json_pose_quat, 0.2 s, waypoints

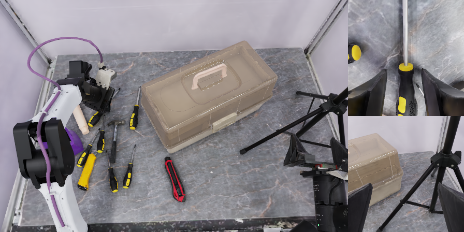R 223 -293 305, 98 -14 13, -14 -99 -2, 89. L 499 307 21, 40 -23 -89, -50 -87 0, 44. Camera 28 37 842, 45 0 -89, -3 -100 -1
{"right": {"position": [0.223, -0.293, 0.305], "rotation": [0.045, 0.657, -0.053, 0.751], "gripper": 0.089}, "left": {"position": [0.499, 0.307, 0.021], "rotation": [0.060, 0.939, -0.250, 0.226], "gripper": 0.044}}

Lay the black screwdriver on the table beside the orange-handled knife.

{"left": {"position": [0.495, 0.306, 0.012], "rotation": [0.065, 0.940, -0.250, 0.223], "gripper": 0.039}}
